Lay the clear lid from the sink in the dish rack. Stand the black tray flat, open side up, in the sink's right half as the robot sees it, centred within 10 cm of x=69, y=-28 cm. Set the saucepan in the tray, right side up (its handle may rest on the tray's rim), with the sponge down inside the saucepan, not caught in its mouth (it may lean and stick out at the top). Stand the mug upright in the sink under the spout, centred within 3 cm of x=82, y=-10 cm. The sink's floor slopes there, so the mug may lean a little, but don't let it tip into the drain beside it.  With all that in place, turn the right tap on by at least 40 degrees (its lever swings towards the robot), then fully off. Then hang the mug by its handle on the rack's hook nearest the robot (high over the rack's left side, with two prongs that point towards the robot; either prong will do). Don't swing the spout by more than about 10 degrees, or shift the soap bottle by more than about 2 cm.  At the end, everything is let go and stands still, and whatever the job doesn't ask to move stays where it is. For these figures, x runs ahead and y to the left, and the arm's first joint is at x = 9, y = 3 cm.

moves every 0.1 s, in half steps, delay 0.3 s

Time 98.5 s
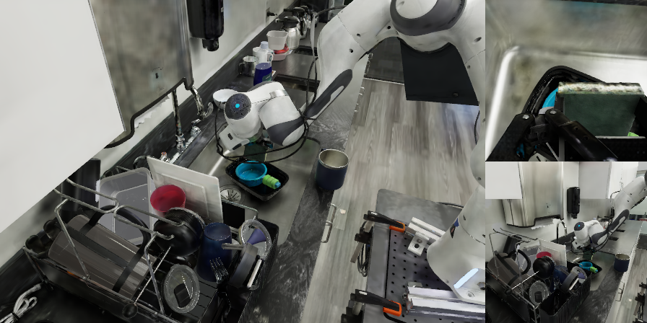C539 R511672484516579559596501472072e591547423

R486522517494492499490
R489518514494492501490
R490514510494494501490
R492512508496494501490
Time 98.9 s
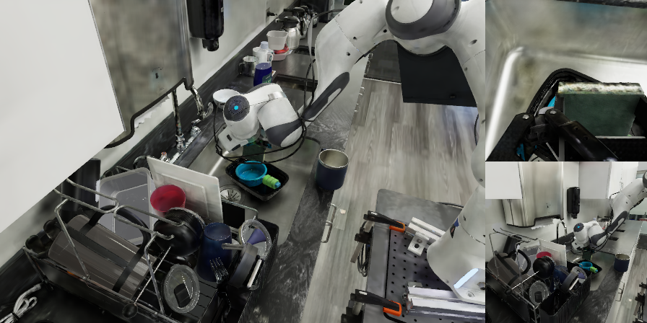C539 R510674486516578560597500474072e590549424

R492512506496494501490
R492512506496496501490
R495510505496496501490
R495508503
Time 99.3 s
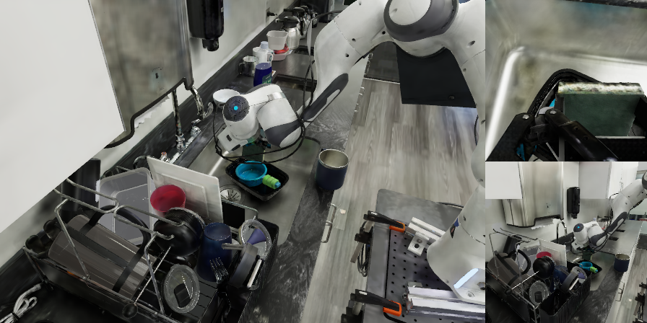C539 R510674487515579560597500475072e590550424

R498506502
hold
hold
hold
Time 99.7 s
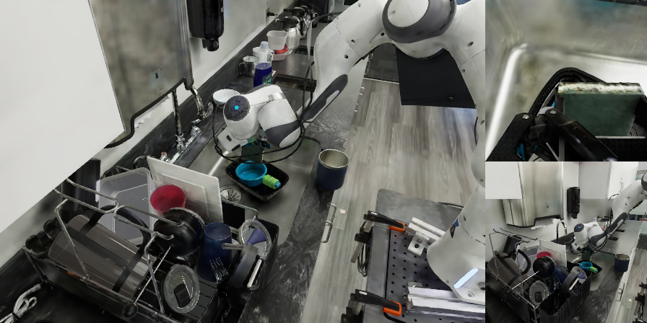C539 R509676488514580559597500477072e590551425

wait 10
R501528496
R501558496
R500562498
R497572503
R494570509
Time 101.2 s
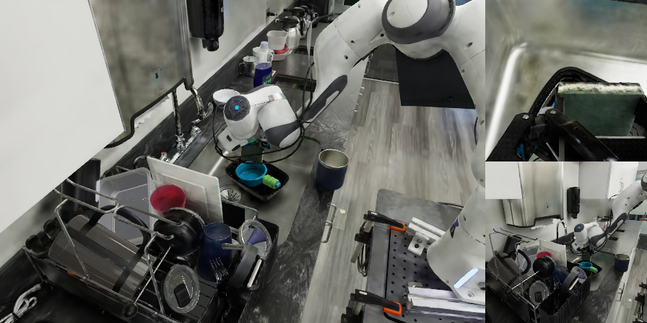C539 R509678487514580558597500477072e589552425

R490554510
R488550510505502503490
R486542509505502503490
R486538509506502501490
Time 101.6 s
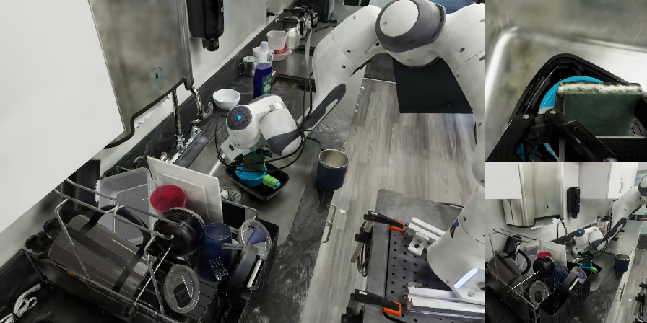C539 R511687486514581556598498478072e589557427

R488530508506502501490e471524491
R488528506508502502490
R490526506508502502490
R490524506508504502490
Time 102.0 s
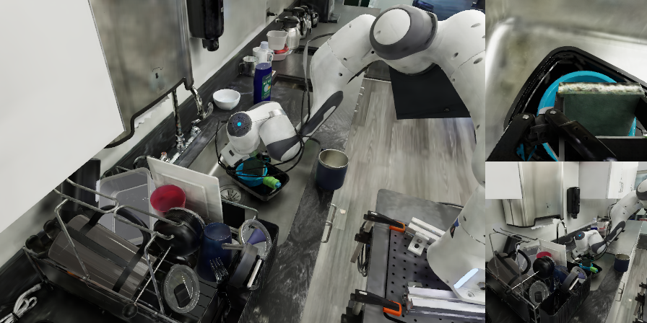C539 R510693487514582556598498478072e587561428

R490524506506504501490
R490526508505502503490
R492524506505502503490
R492520506506502501490
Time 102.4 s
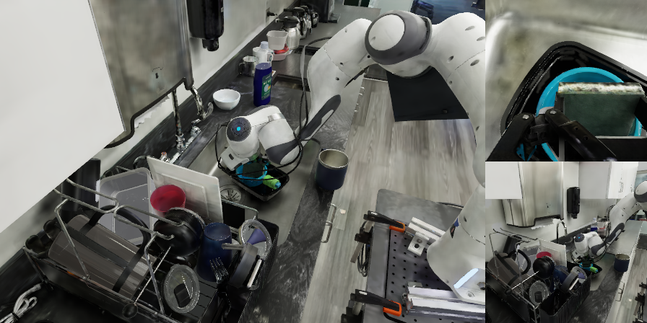C539 R510695486514581556598498478072e586563427

R492514506508502502490
R490510506508502502490
R490506506508502502490
R492504506508502502490
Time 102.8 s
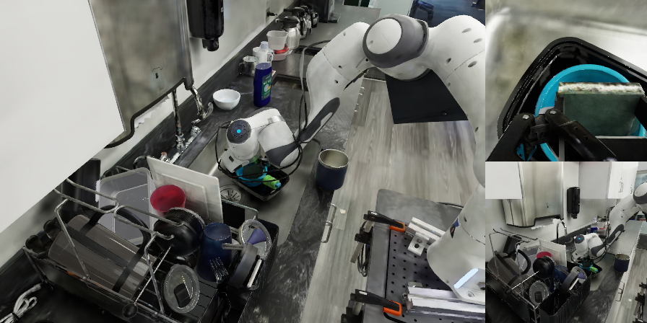C539 R510698487514582556597499478072e585565428

R492504506508502502490
R492504506506502501490
R495504505
R497502503
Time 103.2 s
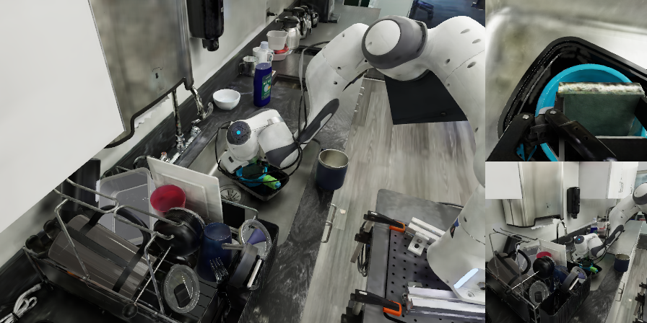C539 R510698487514581557597499477072e585565427

hold
hold
hold
hold
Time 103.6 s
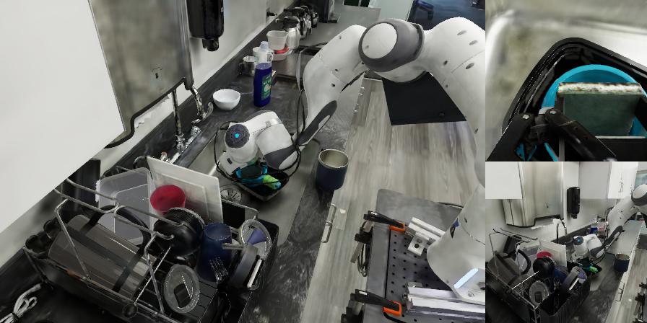C539 R508698487514580558597500477072e583566427

hold
R502500498500500500514
R502500498500500500513
R502500498500500500513
R502500498500500500506
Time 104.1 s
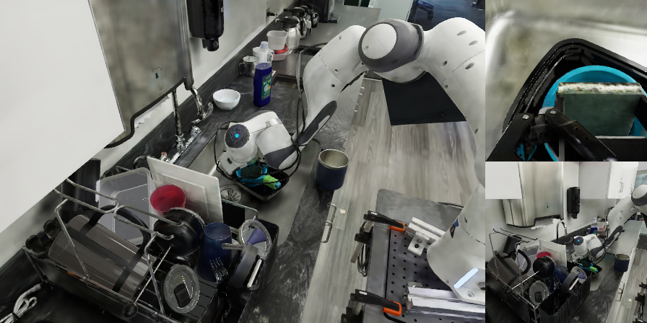C539 R508698488514580558597500477072e583566427

hold
hold
hold
hold
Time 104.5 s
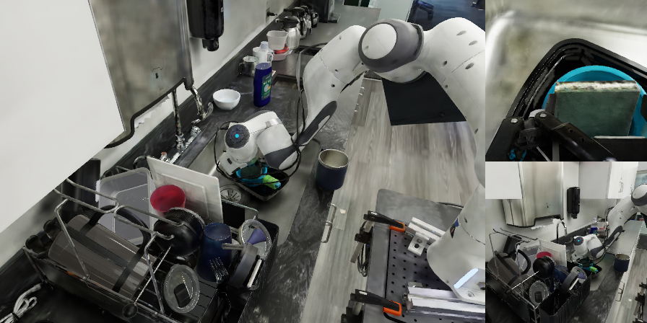C539 R508699488514580559597500477084e583566427

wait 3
R501462488
R499424477
R505402466496510501500
R517388461493522505500
R532396456488536506500
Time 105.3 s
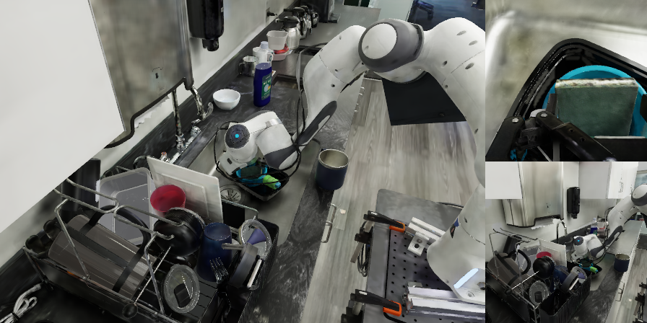C539 R507697487513580559597501477083e584564426

R545408455484546509500
R551422454482550508500
R551428454481552510500e531430482
R549432454481552510500e531432482
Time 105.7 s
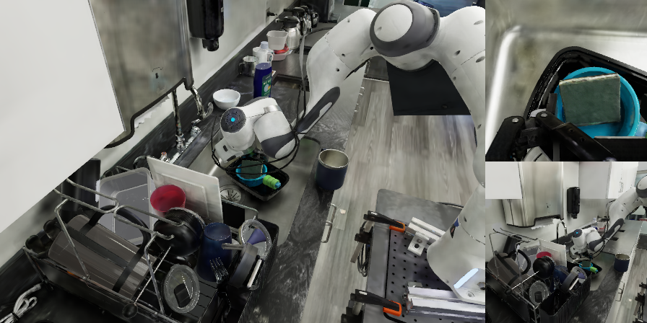C539 R507685484516582555594504467083e586557426

R547430453483554513500
R545428453483554513500
R545428453481554512500
R545430453481552512500
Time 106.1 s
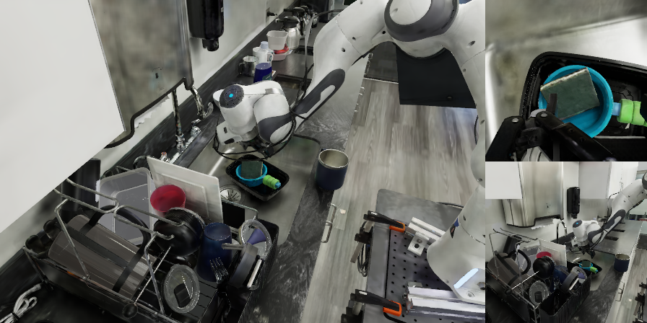C539 R513675478523589540580507440083e591548424

R544432450481552512500
R542436450481552512500
R542438448481552512500
R540438448483552511500
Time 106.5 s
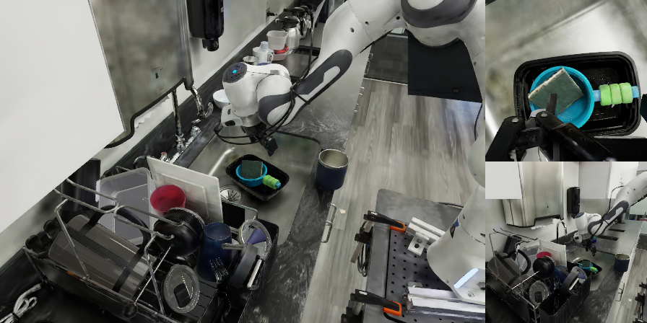C539 R518667474525593526560506420083e597542423

R540440448484552509500
R540440450489554504500
R540442450494554501500e518440455
R538444447496556499500e513438452
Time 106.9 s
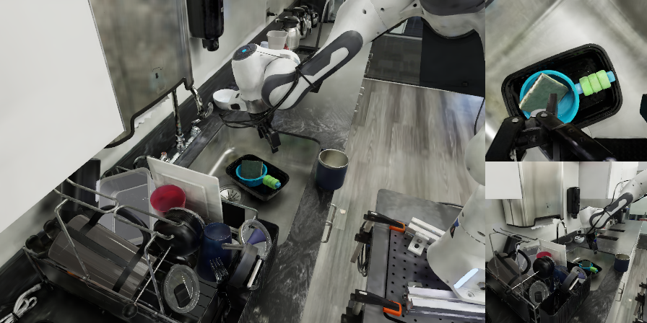C539 R523661469523597512536503407083e603537422

R538444447498556498500
R542446450498556498500
R543448454498556498500
R545450455498556498500
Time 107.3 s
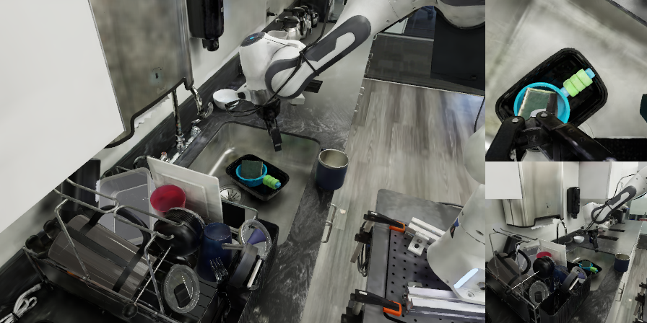C539 R527655463523597502508501400083e606531419

R543452454498556498500
R542452452498556498500
R538454449498556498500
R536454449498556500500
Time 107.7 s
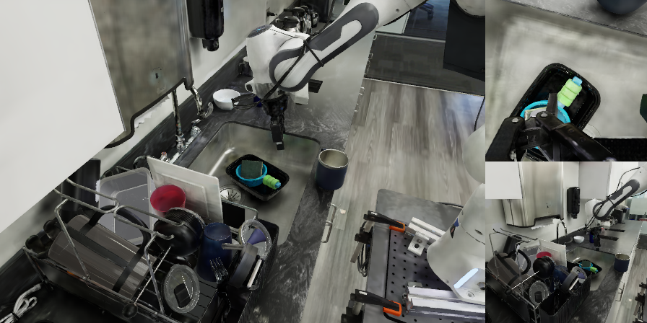C539 R532651458524597496479501402083e609526414

R534454448498556500500
R534454450498556500500
R533454452500556502500e510444420
R533458454502556502500e509444414
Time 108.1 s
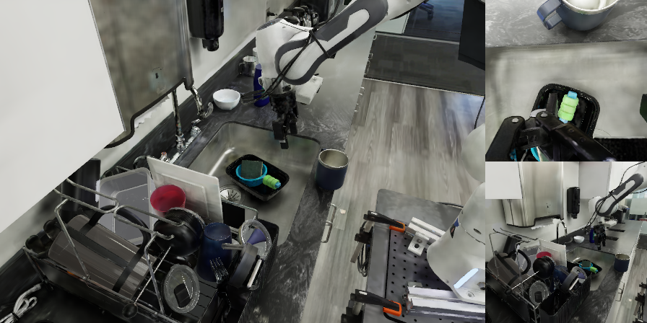C539 R537647452523597488452500412083e611520409

R536462457503556503500
R544468461504556501487
R549474464504556501487
R550482468503552503474
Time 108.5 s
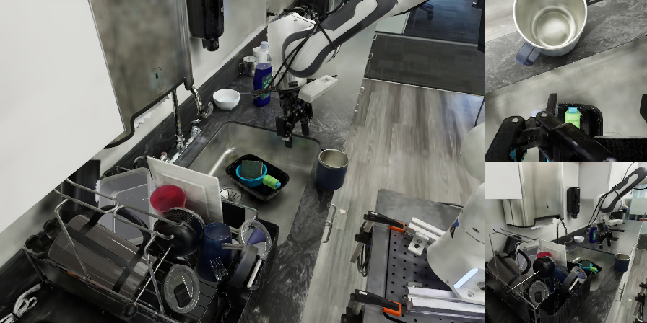C539 R541643447519596481431499428083e613516403

R547488472505548503483
R542490477505540503484
R526488483505526503493
R520488486503522503484
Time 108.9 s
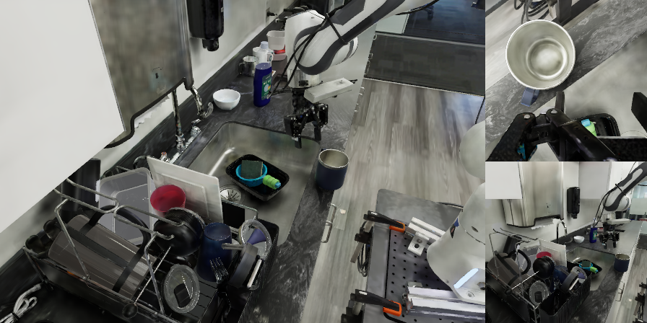C539 R549642442514596475412500452062e615510393

R513488489503520503484
R511490488503518505487
R510490490503518505500
R510490490503518505500
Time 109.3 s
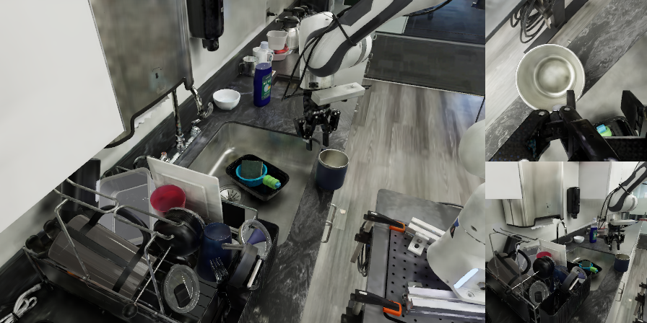C539 R554642439512596475407502464042e616508387

R510490492503516505500
R508488494503514505500
R501488496505510505500
R497486497505506505500
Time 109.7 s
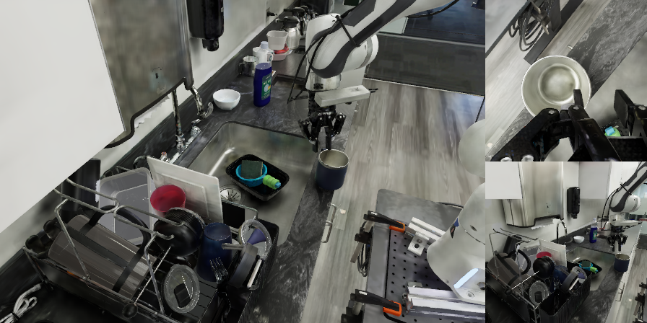C539 R557643438509596473404502472038e616507385

R492486498503504505500
R492486498
R490488500
R490488500
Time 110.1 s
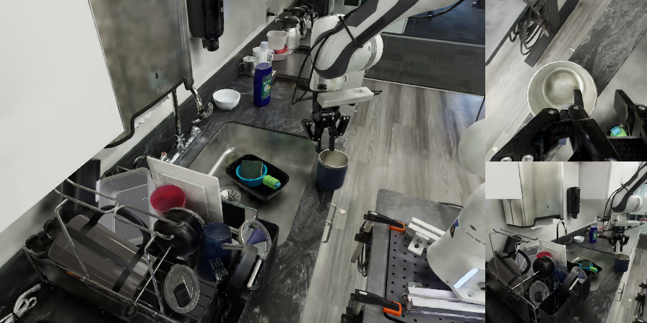C539 R559643437509596474403502476038e616506383

R492488500
R494492499
R497496497
hold
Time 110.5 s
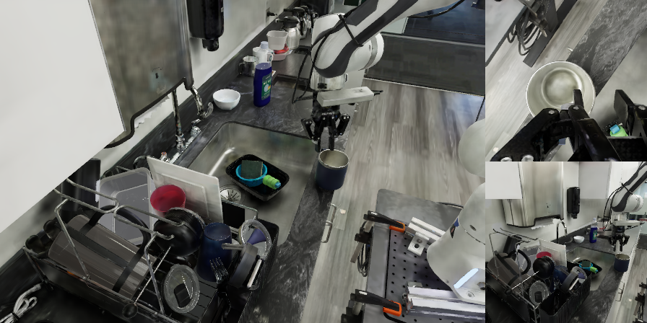C539 R558642438507596474402501478038e615506382

hold
hold
hold
hold
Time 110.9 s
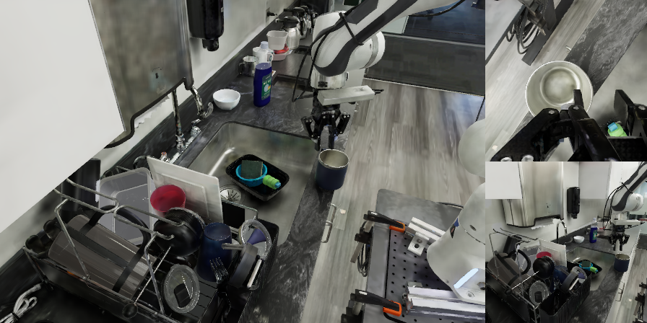C539 R558641437506597475403501477038e615505380

hold
R498528502
R498552502
R498568502
R500562502
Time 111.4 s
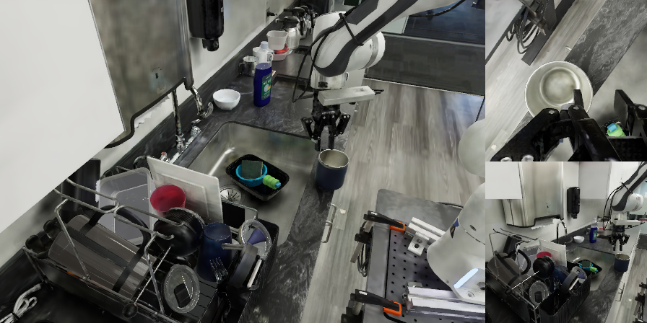C539 R558641437506597475403500477038e615506381

R499558504
R498552508
R498548508
R497538505
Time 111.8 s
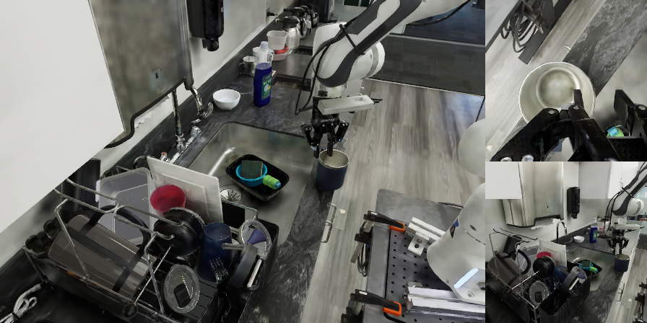C539 R558649437505597475403499476038e616507386

R495534503
R495530505
R497530505
R497532505
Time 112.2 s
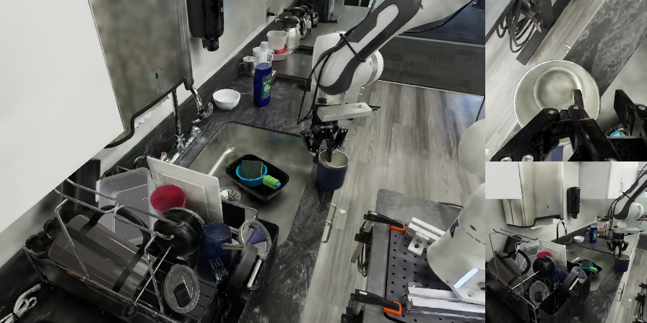C539 R558653437504596474403498476038e617509391

R499532506
R497530505
R497524505
R497520505
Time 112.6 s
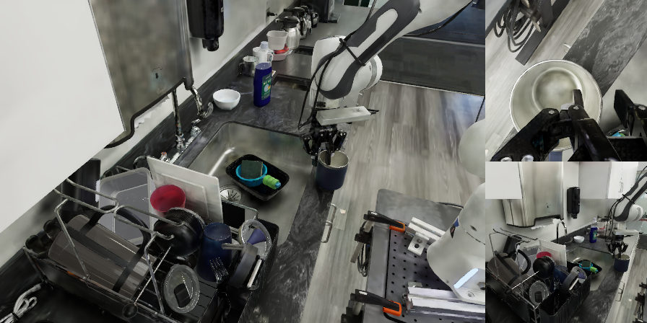C539 R558656437504597474403498476038e617510394

R497514505
R499512506503502495500
R499512506503502495500
R499512506501502494500
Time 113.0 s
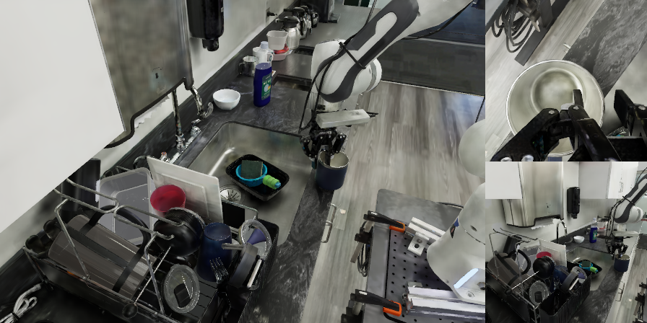C539 R558657437504596474403498476038e617511395

R497510503
R497508505
R497504505
R497500505
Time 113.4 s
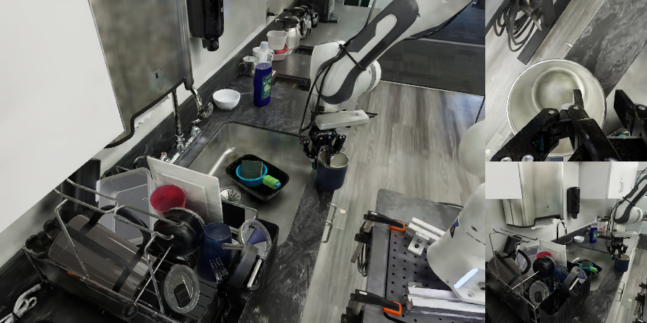C539 R558658437506597475403500476038e617511396

hold
hold
hold
R503498497
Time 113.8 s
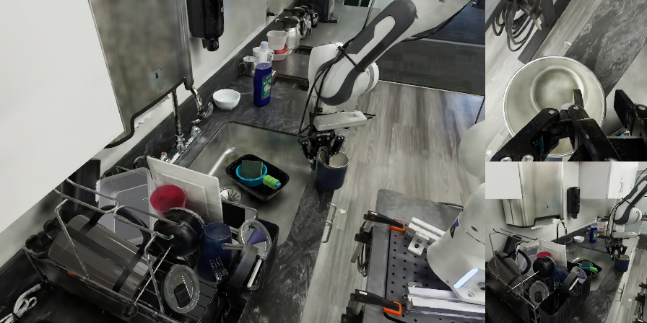C539 R557659438506597475403500477038e617512398

R503498497
R503498497
R505498497
R505498497
R504498499
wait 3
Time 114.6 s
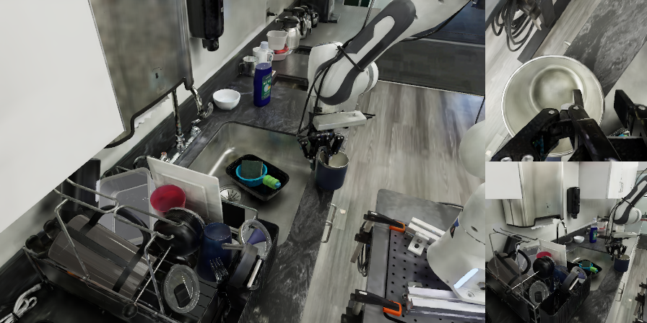C539 R557659438506596474403500477038e617512398

R502498500502500500462
R502498500502500500462
R502498500502500500465
R502498500502500500475
R502498500502500500484
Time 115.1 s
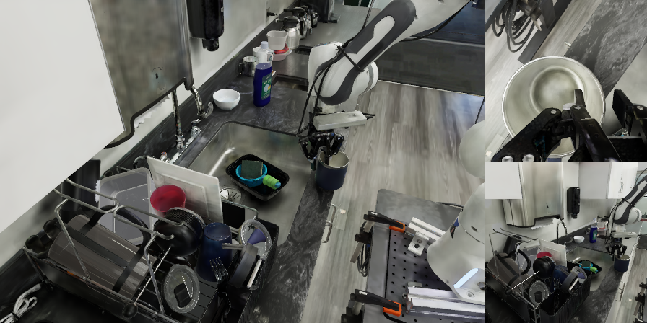C539 R557659437506596474403500477030e617512398

R502498500502498500493
R502498500502500500493
R502498500502500500493
hold
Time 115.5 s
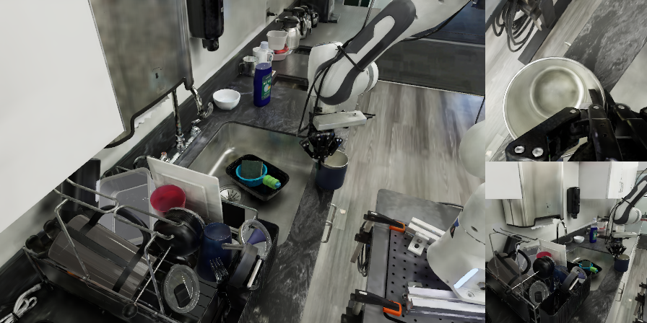C539 R557659437506596474403500477007e617512398

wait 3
R494470501
R492440500
R472438498498484502493
R459444493496466499493
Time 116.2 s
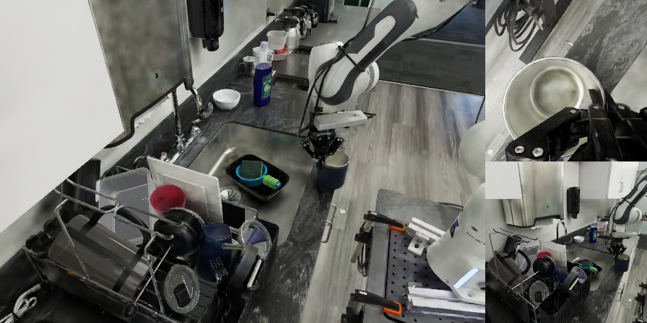C539 R558659438507597475403501477007e617511396

R441462491496454499493
R426478494494448501493
R419488496494446499493
R415496497492444500493
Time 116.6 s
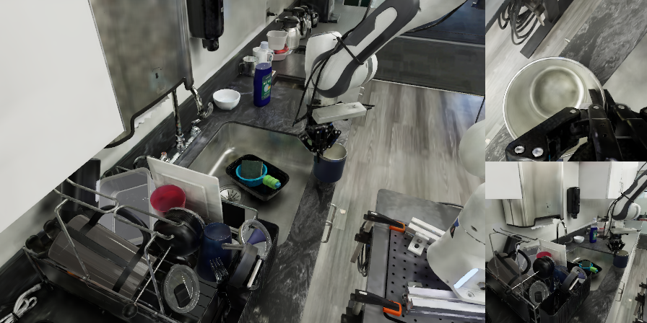C539 R553651437509597479406501466007e615510392

R412502501490444500493
R412506501488444499493
R413510503488444499493
R415512506488444499493
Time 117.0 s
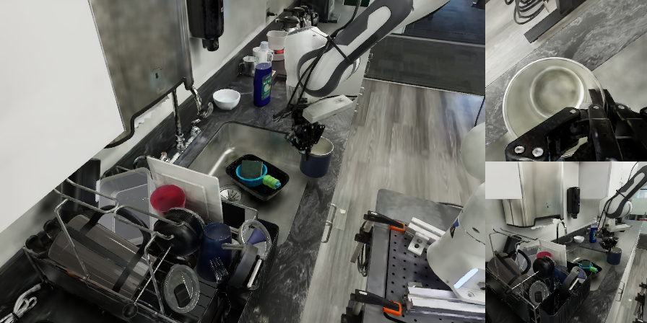C539 R544649436515598484417504444007e613511394

R419514506488444497493e453552561
R424518508490444498493e450552557
R430522511491444496493
R436526512493444496493
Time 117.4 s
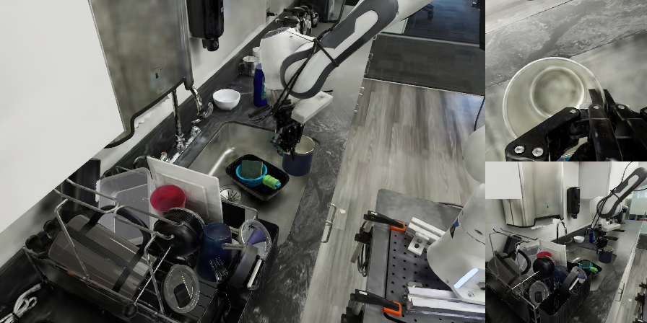C539 R532649435520597488439503421007e608515400

R441532516491446496493
R445536518491446496493
R451542520493446494493
R452546520493444494493
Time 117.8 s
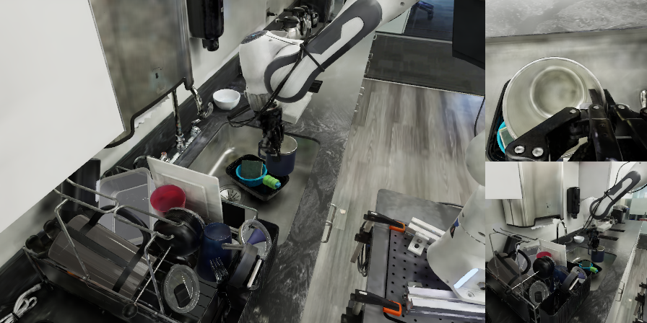C539 R524649435522597494460503408007e603519404

R456550521493444494493
R460552522493444494493
R466556525493446494493
R470558526495446495493
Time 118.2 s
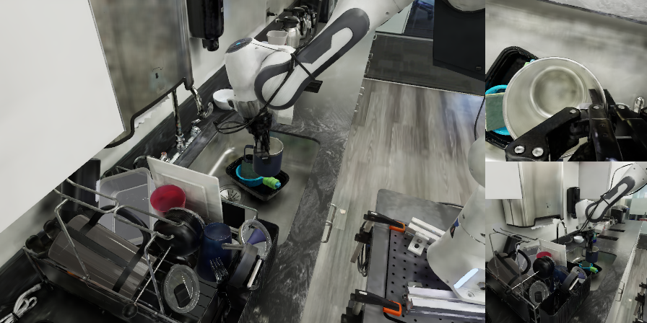C539 R517653437523597500487503401007e599524408

R472562526495446495493e457550525
R472564526495444495493e458550521
R468566526495444497493
R466568525497444497493
